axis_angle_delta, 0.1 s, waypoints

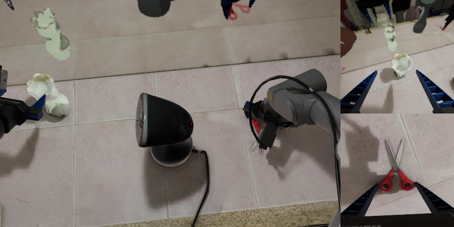R 461 -349 13, 7 -4 -100, 45 89 0, 101. L 530 320 219, 75 -20 -62, -27 -96 -1, 101. Camera 144 -16 983, 36 -4 -93, -11 -99 0

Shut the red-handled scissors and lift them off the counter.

right position: 0.0 0.2 0.2; rotation: 0.38 -0.70 0.61 0.2; gripper: 5.9
